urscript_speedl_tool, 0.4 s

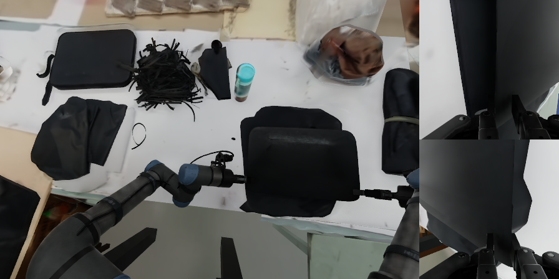R 550 780 -40, -69 72 7, 72 69 -6, 19. L 139 832 6, 83 56 -7, 56 -83 -5, 21. Camera 870, -4 97 23, 100 4 0

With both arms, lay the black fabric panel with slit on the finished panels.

speedl(in_tool([0.000, 0.026, -0.026, -0.02, 0.00, 0.01]), a=5) # right
rq_move(157) # right
speedl(in_tool([-0.004, -0.019, -0.027, -0.02, 0.00, 0.01]), a=5) # left
rq_move(151) # left
